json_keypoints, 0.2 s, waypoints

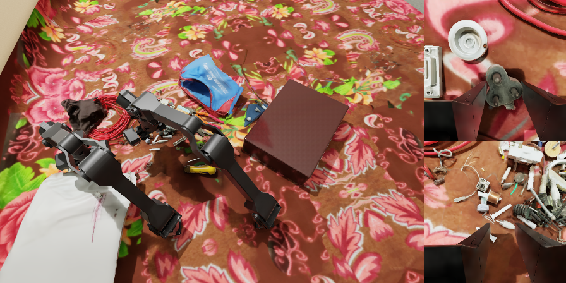R 344 223 79, 23 14 -96, 51 -86 0, 28. L 273 472 21, 13 4 -99, 26 -96 0, 38. Camera -145 14 844, 49 -2 -87, -8 -100 -2
{"right": {"points": [316.3, 206.8, 194.7, 331.3, 243.7, 79.0, 355.8, 202.4, 79.0]}, "left": {"points": [257.3, 468.0, 140.3, 280.4, 444.2, 21.3, 265.1, 500.1, 21.3]}}

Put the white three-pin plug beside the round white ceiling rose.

{"right": {"points": [306.2, 235.8, 182.5, 322.3, 273.3, 67.2, 345.6, 231.7, 66.8]}, "left": {"points": [257.5, 467.3, 137.8, 279.9, 447.0, 18.8, 266.0, 496.9, 19.0]}}
